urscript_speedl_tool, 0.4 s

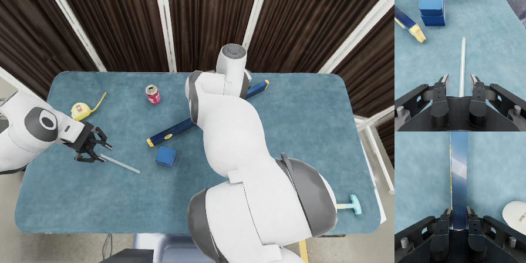R 108 813 423, 0 100 -1, 48 -1 -87, 22. L -344 783 206, 46 86 -21, -34 -5 -94, 39. Camera 853, 1 94 35, 100 -1 0

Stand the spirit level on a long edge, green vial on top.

speedl(in_tool([0.000, 0.000, 0.006, 0.00, 0.00, 0.00]), a=5) # right
rq_move(255) # right
speedl(in_tool([-0.024, 0.020, 0.019, 0.04, 0.01, 0.12]), a=5) # left
rq_move(138) # left
